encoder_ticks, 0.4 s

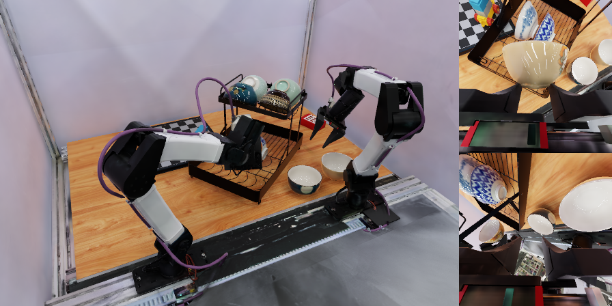R joints -19 67 57 -75 -29 22, 181 -268 163, 22 43 -87, -57 -66 -48, 48. L joints -70 72 45 -11 -31 -30, 184 8 148, 71 -45 -54, -47 -88 12, 60. Camera -548 381 775, 74 -33 -58, -40 -92 0
1836,2815,2701,1196,1720,2294,48,1250,2865,2554,1923,1690,1704,60

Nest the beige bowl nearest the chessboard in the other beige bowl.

1957,2778,2728,1121,1684,2450,48,1172,2902,2425,2346,1776,1897,47
